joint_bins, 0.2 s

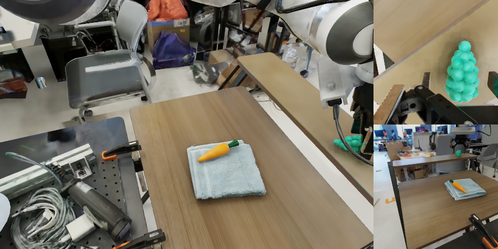R joints 8 60 -23 -57 15 124 23, 820 -93 140, 16 -12 -98, 56 83 -1, 77. Camera 364 -329 531, 20 70 -69, 96 -27 0

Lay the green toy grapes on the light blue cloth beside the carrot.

128 128 128 128 128 128 127 214
